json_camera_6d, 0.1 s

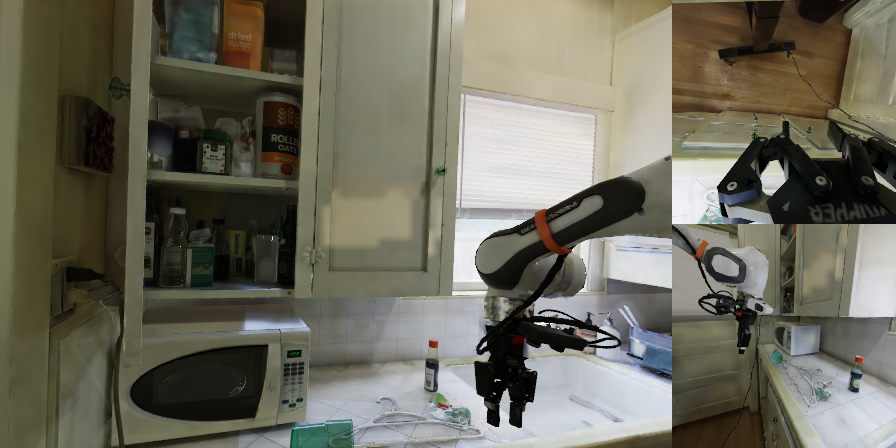R 306 357 592, -17 95 -25, -89 -26 -37, 50. Camera 558, 4 -100 -1
{"arm": {"position": [0.306, 0.357, 0.592], "rotation": [0.417, -0.161, -0.894, -0.893, -0.258, -0.370], "gripper": 0.050}}

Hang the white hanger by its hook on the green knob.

{"arm": {"position": [0.283, 0.374, 0.652], "rotation": [0.639, -0.094, -0.763, -0.761, -0.216, -0.611], "gripper": 0.033}}
